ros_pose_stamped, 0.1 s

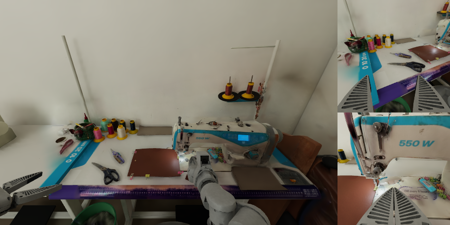R 382 -100 64, 91 3 -40, 4 -100 0, 0. L 230 489 109, 80 -37 -47, -42 -91 0, 119. Base. Camera -123 24 582, 89 0 -45, 0 -100 0
right_pose: {position: {x: 0.3823, y: -0.1004, z: 0.0639}, orientation: {x: -0.838, y: -0.017, z: -0.546, w: 0.009}}
right_gripper: {position: 0.0000}
left_pose: {position: {x: 0.2302, y: 0.4888, z: 0.1092}, orientation: {x: 0.837, y: -0.182, z: 0.503, w: 0.112}}
left_gripper: {position: 0.1185}
base: {forward: 0.0000, left: 0.0000, turn_left: 0.000}

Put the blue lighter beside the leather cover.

right_pose: {position: {x: 0.3852, y: -0.1107, z: 0.0643}, orientation: {x: -0.838, y: -0.009, z: -0.546, w: 0.006}}
right_gripper: {position: 0.0003}
left_pose: {position: {x: 0.2303, y: 0.4890, z: 0.1091}, orientation: {x: 0.837, y: -0.182, z: 0.503, w: 0.111}}
left_gripper: {position: 0.1191}
